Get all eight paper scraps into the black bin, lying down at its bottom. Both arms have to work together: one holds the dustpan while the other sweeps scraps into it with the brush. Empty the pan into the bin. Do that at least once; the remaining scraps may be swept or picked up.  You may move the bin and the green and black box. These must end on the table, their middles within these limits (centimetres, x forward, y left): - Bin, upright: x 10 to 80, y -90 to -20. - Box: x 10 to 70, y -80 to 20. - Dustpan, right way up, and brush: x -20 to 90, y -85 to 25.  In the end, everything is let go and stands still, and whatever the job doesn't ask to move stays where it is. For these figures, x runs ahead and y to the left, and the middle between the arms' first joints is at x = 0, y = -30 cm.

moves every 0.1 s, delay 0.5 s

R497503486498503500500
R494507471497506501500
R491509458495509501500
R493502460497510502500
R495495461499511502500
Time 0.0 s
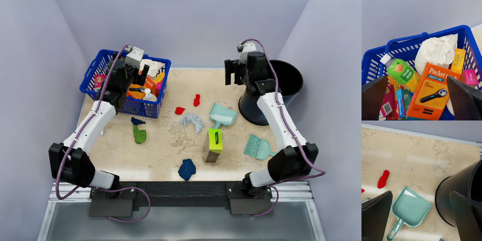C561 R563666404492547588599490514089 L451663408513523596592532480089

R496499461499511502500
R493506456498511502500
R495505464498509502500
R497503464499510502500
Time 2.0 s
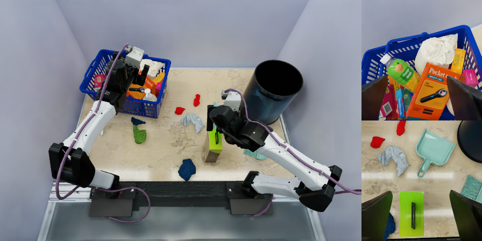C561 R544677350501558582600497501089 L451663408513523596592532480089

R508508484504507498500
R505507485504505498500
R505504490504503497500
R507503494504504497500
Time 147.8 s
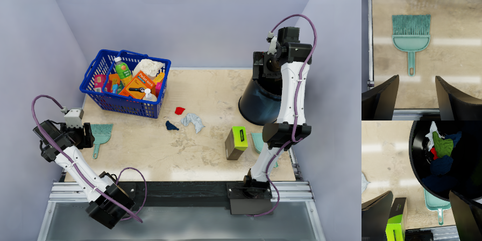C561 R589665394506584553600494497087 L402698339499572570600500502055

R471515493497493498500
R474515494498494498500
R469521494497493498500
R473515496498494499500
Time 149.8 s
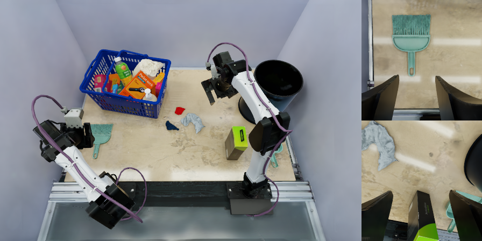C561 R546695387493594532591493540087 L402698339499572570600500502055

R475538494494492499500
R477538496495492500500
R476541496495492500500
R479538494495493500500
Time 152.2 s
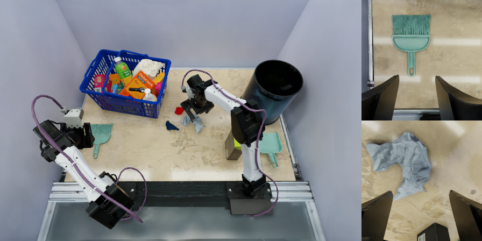C561 R525730385488598518581499558087 L402698339499572570600500502055

hold
hold
hold
hold
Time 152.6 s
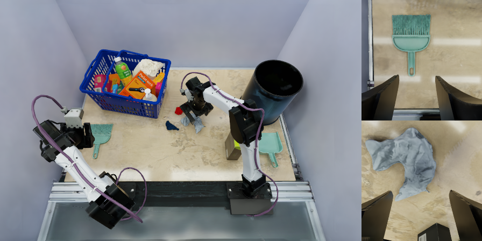C561 R525733383489598515580500559087 L402698339499572570600500502055

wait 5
R499512502501500500495
R497526505502500501495
R498530504501500500491
R497528505501500500491
R497519505502500501491
R497511505502500501491
R497505506502500501491
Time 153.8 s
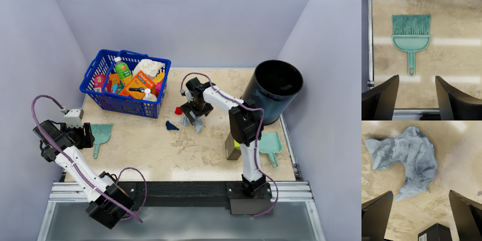C561 R525734382489598514580500559085 L402698339499572570600500502055

R496502507502500501491
R496502507502500501491
R496502506502500501491
R496502506502500501491
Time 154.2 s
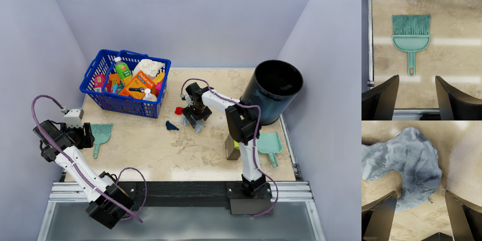C561 R526742381490599512580500559073 L402698339499572570600500502055

R497501506502500501491
R497500505502500501491
R497499504502500501491
R498499502501500500491
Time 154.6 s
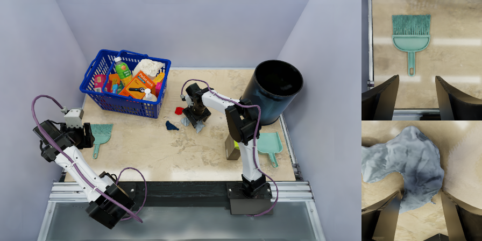C561 R526742381490599513580500559060 L402698339499572570600500502055

R500500500500500500491
R501491498499500499491
R502483496498500499491
R506465497499500499495
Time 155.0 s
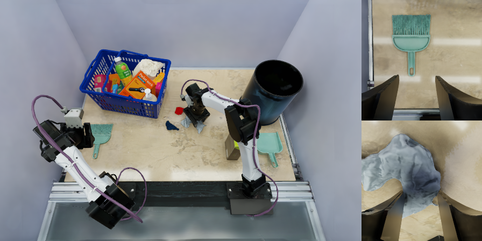C561 R525743382490599513580500559050 L402698339499572570600500502055

R511449497500500499495
R523435500503502499495
R534422505507503501506
R531434504507503501500
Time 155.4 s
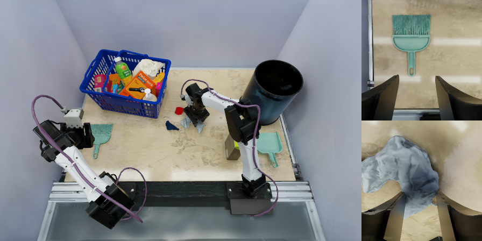C561 R525742382490598514580500559047 L402698339499572570600500502055

R539434506508504501500
R542437504508504500500
R548433504508505500500
R552423506511505501500
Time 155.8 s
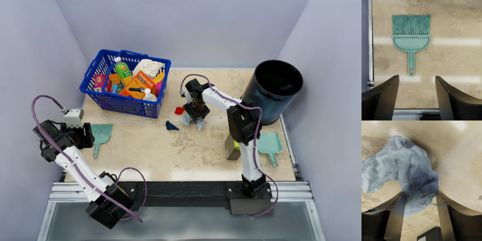C561 R526734383490598514580500560047 L402698339499572570600500502055

R540438504509504500500
R539439501510503500500
R540442499509503500500
R547436500510504501500
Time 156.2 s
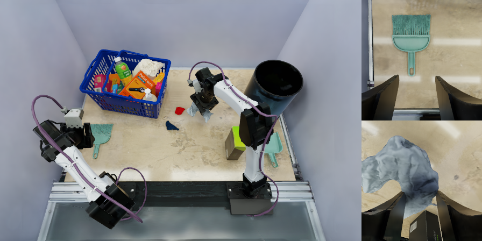C561 R534717387487597523582497557047 L402698339499572570600500502055

R554426503513506502500
R541441498511504502500
R538443496511502502500
R538447495510502502500
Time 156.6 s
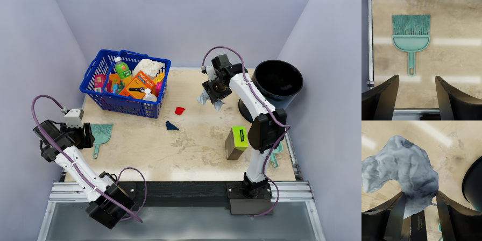C561 R545700392486593534585493552047 L402698339499572570600500502055

R547441501512503503500
R556436505515504504500
R560443506515504504500
R559453508514502504500
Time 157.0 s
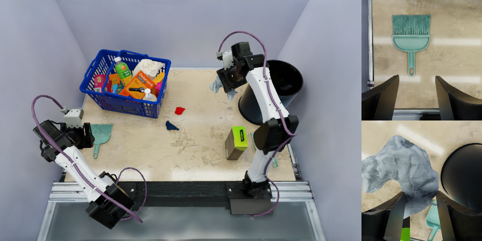C561 R559683397487588546588489546047 L402698339499572570600500502055

R552471509510501504500
R547484509508500504500
R540490508506499504500
R527492505505498503500
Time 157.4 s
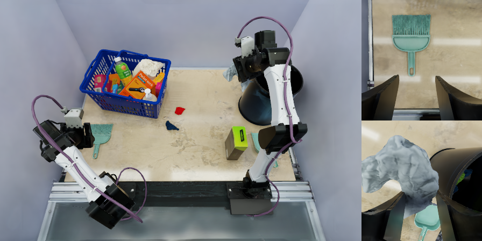C561 R573665400487579560591485539047 L402698339499572570600500502055

R529494507505498502500
R531502505503498502500
R539507506503499502500
R533506505502500502500
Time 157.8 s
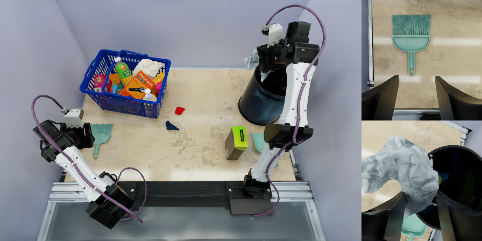C561 R591655404488570570593483533047 L402698339499572570600500502055

R528512504500499502500
R524518504498497501500
R526524502497497501500
R524521500497498501500
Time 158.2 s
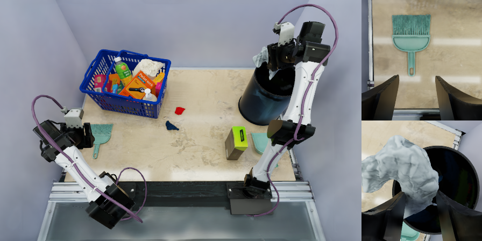C561 R601655407487568572593484532047 L402698339499572570600500502055

R521522497496499502500
R515521497496498502500
R511522497495498503500
R511521496495499503500
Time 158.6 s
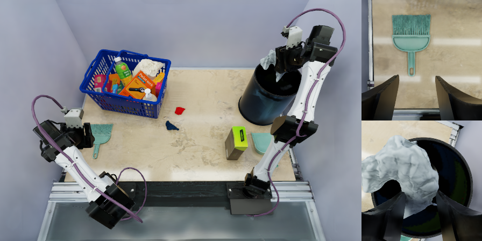C561 R610661409486570570594486532047 L402698339499572570600500502055

R510518496495500503500
R508515494496500502500
R506512493496500502500
R505511493496500502500
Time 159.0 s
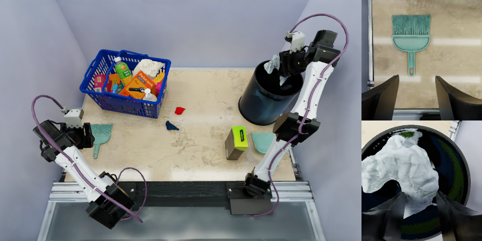C561 R616667409485573567594488533047 L402698339499572570600500502055

R506510493497500502500
R507511493496500503500
R507510493496500503500
R505508493497500503500
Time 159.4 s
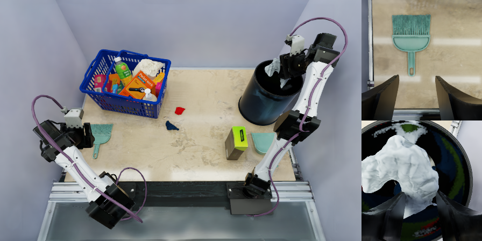C561 R618673409485575564593490534047 L402698339499572570600500502055

R502503493498500502500
R500497492
R500497492
R500497492
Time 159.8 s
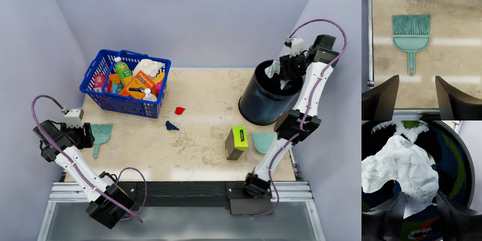C561 R620675409484576563593491535047 L402698339499572570600500502055

R500497493
R499497493
R498496495
R497496496
R498494498
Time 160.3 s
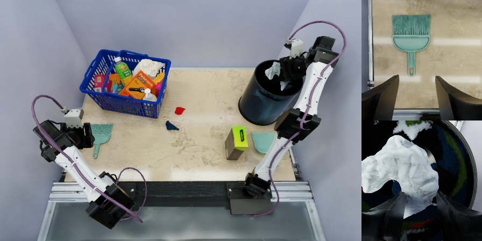C561 R621677409484577561593492535047 L402698339499572570600500502055

R499494499
R499494500
R500496500
R500498501
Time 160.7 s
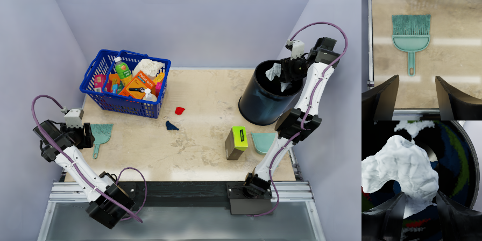C561 R621678408483578560594494535047 L402698339499572570600500502055

hold
hold
hold
hold
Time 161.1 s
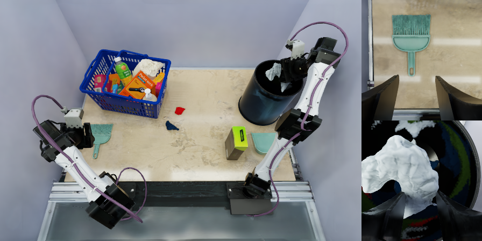C561 R621677407482578560594494535047 L402698339499572570600500502055

hold
R500500501500500500533
R500500501500500500533
R498498501501500501525
R496495501
R485485500504499503500
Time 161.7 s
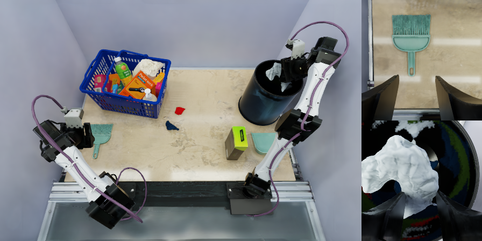C561 R621676407483578561594494535047 L402698339499572570600500502055

R474475499506499504500
R458462497510498505500
R443454496512497506500
R439460497512496505500
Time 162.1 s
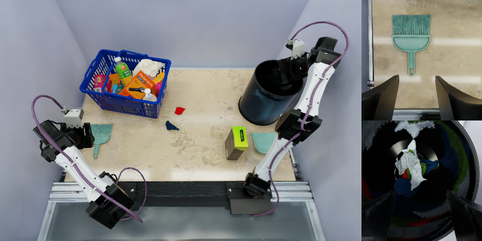C561 R620676407483578561593494535079 L402698339499572570600500502055

R443470499512496505500
R451483501509497505500
R470493505506499504500
R470497507506499503500
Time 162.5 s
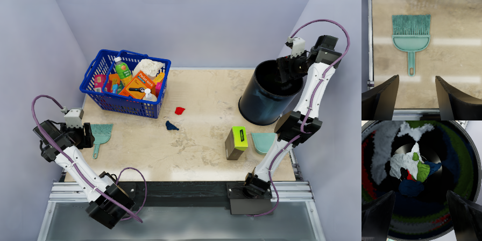C561 R615671405480575564593494536079 L402698339499572570600500502055

R467501505505499503500
R457503501505498503500
R466497502506499502500
R469498503507500501500
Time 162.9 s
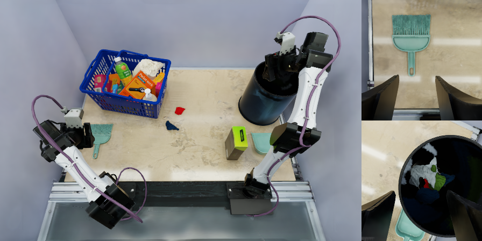C561 R597661401474567569591493541079 L402698339499572570600500502055

R471503503506501501500
R464511501504500502500
R469509503504500501500
R471508504505501502500
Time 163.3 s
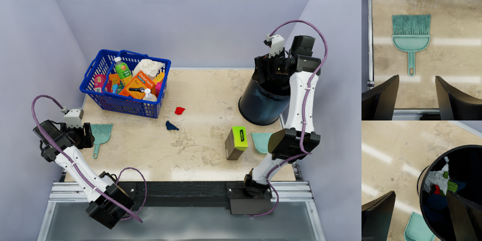C561 R585662400468565569589496546079 L402698339499572570600500502055

R472509504506501502500
R465514502505500502500
R471511503505501501500
R471511505505501502500
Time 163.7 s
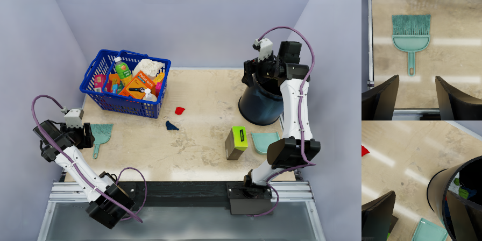C561 R573664397464562570587496549079 L402698339499572570600500502055

R472513505506502502500
R466517502505501503500
R472513503505501502500
R472512504506501503500
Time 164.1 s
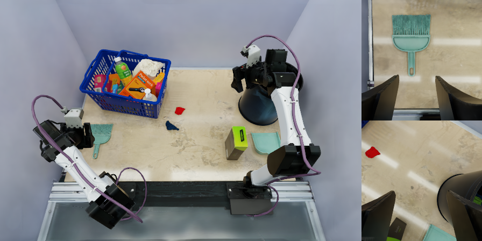C561 R563668394459560569585496553079 L402698339499572570600500502055

R472513505506502503500
R466519502506501503500
R472514503505501503500
R472513504506502503500
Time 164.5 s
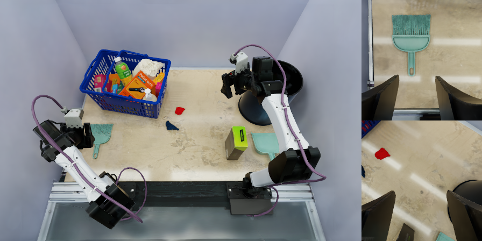C561 R552674391455558568582497557079 L402698339499572570600500502055

R472513504507502504500
R465517501507501504500
R471513502506501504500
R472512503506502504500
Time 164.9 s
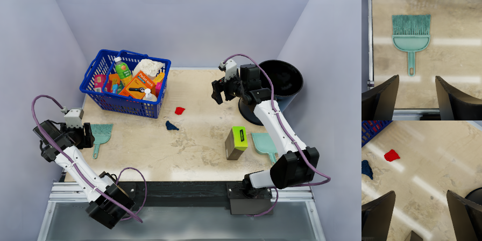C561 R542680388452556567580497560079 L402698339499572570600500502055

R471513504507502505500
R465520500506501505500
R471517501505501505500
R471517503505502505500
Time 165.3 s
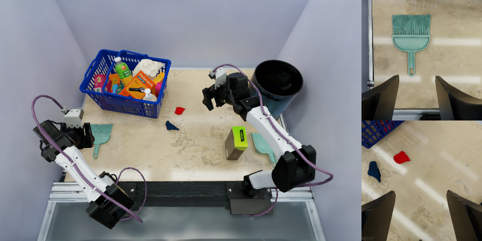C561 R533687385448554566577497563079 L402698339499572570600500502055

R470519504506502505500
R464528500505501505500
R471525500503501504500
R472523502504501505500
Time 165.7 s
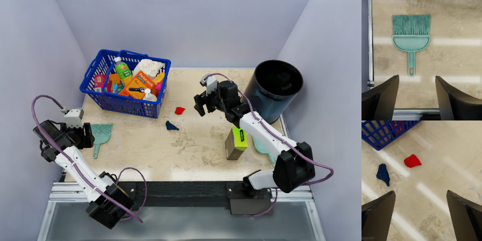C561 R523692382443550566575498566079 L402698339499572570600500502055

R471520503506502506500
R465525499506500507500
R470524498504501506500
R473524499504501506500
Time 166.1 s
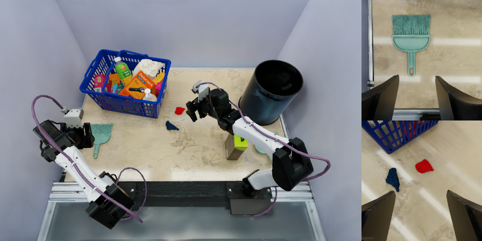C561 R514698379439546564572498569079 L402698339499572570600500502055

R473522501505501507500
R469527499506500507500
R475525499504501505500
R482525501502502504500
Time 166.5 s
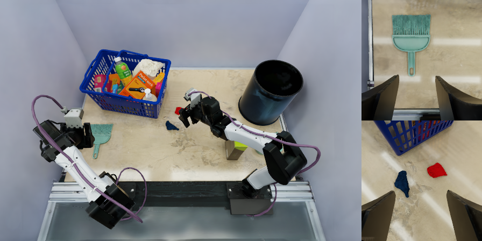C561 R505705376435543563569498573079 L402698339499572570600500502055

R488520505502503503500
R490522506501503502500
R493521504500503501500
R494520502500503501500
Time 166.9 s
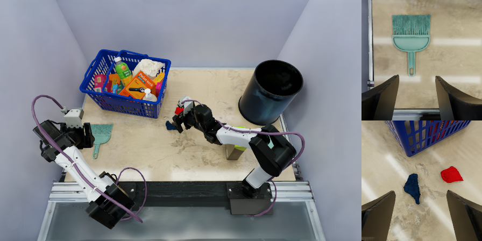C561 R497714373431539561566499575079 L402698339499572570600500502055

R495516503500503501500
R495517502500503501500
R496519501499503500500
R496518501499503500500
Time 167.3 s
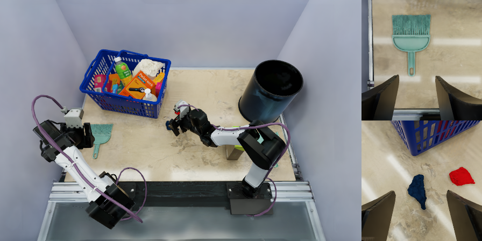C561 R493720373430538560565499576079 L402698339499572570600500502055

R496516501499503500500
R496516502499503500500
R496515502500503500500
R497512503500504501500
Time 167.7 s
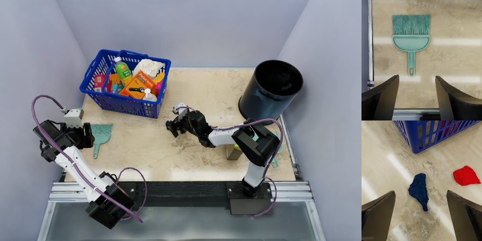C561 R492723373430539559564499577079 L402698339499572570600500502055

R497508503500504501500
R498505503501504501500
R498505503501504501500
R498505503501503501500
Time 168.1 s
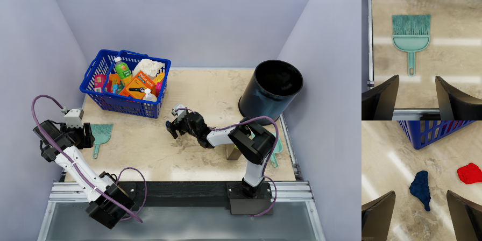C561 R492727372430541558564500577079 L402698339499572570600500502055

R498505503500503501500
R499506503
R500504502
hold
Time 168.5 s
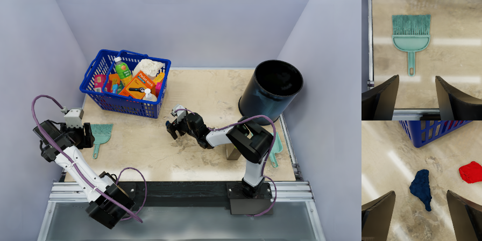C561 R491728372430541559564500577079 L402698339499572570600500502055

R499498501
hold
hold
hold
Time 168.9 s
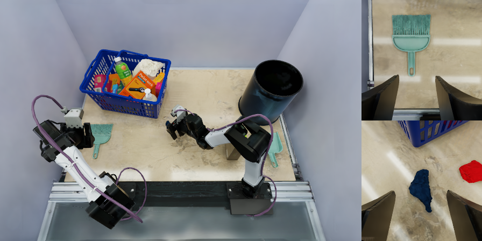C561 R491730373431541560565500576079 L402698339499572570600500502055

R494510504501500501495
R488520509502500502495
R487526510501500501489
R488523509501500500489
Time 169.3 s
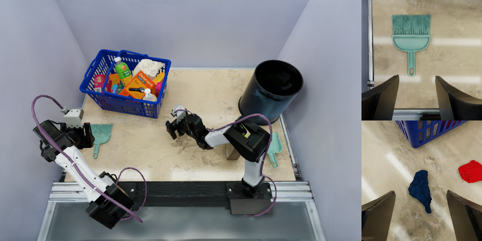C561 R491729373431540561566500575079 L402698339499572570600500502055

R491506509502500502489
R492500507502500502489
R496500504501500501489
R497500503500500500489
R498501502500500500489
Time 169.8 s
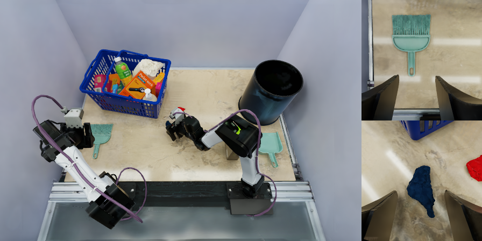C561 R489738374432542560566500575070 L402698339499572570600500502055

R498500502500500500489
R498500502500500500489
R498501501500499500489
R499501501500499500489
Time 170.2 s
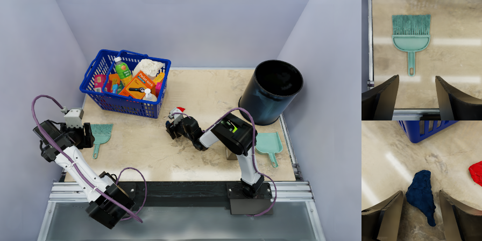C561 R488739375431540561566500575054 L402698339499572570600500502055

R499501500500499500489
R500501499499500499489
R501502499499500499495
R505497496498500498495
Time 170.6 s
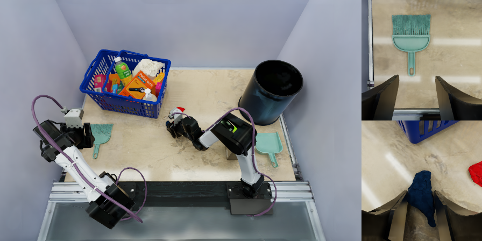C561 R487739376432540561566500575039 L402698339499572570600500502055

R509493492497500497495
R517481488496500495505
R525469485495501493500
R535454492495503491500
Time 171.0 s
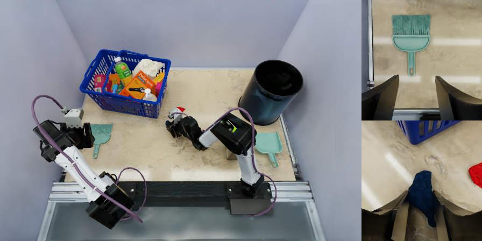C561 R487739376431539561566500575037 L402698339499572570600500502055

R542449501494505489500
R549451508494506488500
R554454515494506488500
R557456515494504489500
